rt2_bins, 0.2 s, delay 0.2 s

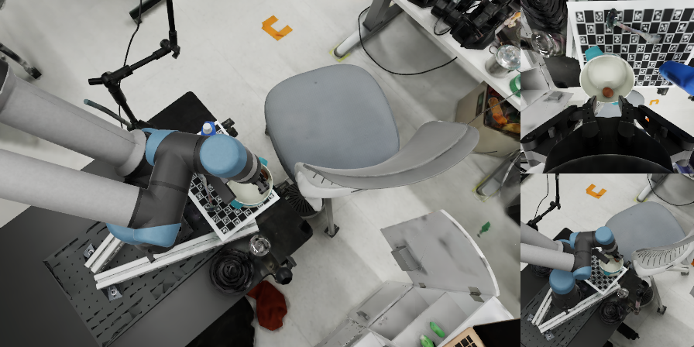R 292 -69 288, 24 0 -97, 1 100 0, 45. Camera 157 -263 1160, 16 21 -97, 79 -61 0

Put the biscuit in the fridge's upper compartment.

0 131 128 119 128 128 130 148
